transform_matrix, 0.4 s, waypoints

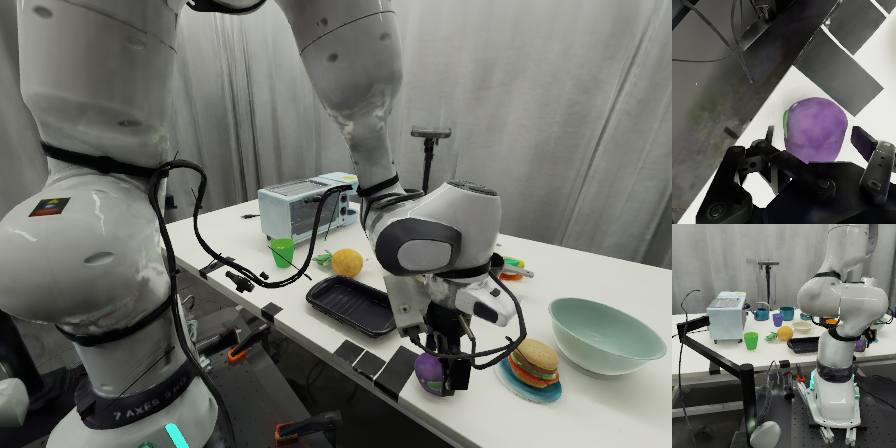R 400 -207 33, -1 0 -100, 64 77 -1, 88. Camera 28 -379 468, 58 73 -37, 78 -62 0
matrix: -0.772 0.635 -0.007 0.400 0.635 0.772 -0.004 -0.207 0.003 -0.007 -1.000 0.033; gripper: 0.088

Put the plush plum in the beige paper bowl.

matrix: -0.794 0.608 -0.001 0.401 0.608 0.794 0.006 -0.206 0.004 0.004 -1.000 0.031; gripper: 0.044
